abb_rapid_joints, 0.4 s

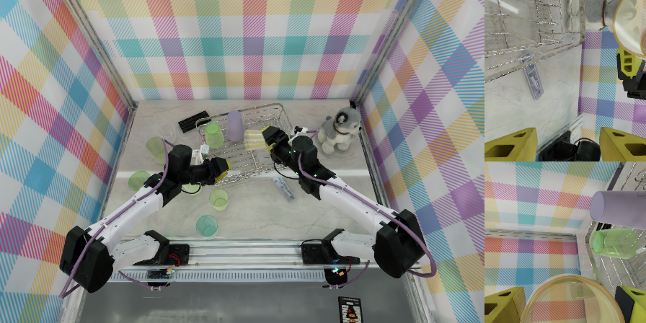R joints 34 68 44 13 -2 80, 339 -75 267, 80 56 -22, -7 -28 -96, 58. L joints -30 62 39 -7 33 -66, 244 62 210, 36 -83 -42, 6 -43 90, 39. Camera -161 -1 960, 50 1 -86, 0 -100 -1
T_ROB_R: MoveAbsJ [34.1,68.4,43.6,12.6,-1.9,79.5], vmax, fine, tool0;
T_ROB_R: g_MoveTo 58.2;
T_ROB_L: MoveAbsJ [-30.2,62.1,39.2,-7.0,32.9,-65.6], vmax, fine, tool0;
T_ROB_L: g_MoveTo 39.2;

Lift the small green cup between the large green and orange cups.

T_ROB_R: MoveAbsJ [27.2,93.5,71.3,-13.3,11.9,52.9], vmax, fine, tool0;
T_ROB_R: g_MoveTo 18.3;
T_ROB_L: MoveAbsJ [-47.6,65.4,49.7,-41.8,0.7,-52.3], vmax, fine, tool0;
T_ROB_L: g_MoveTo 40.3;
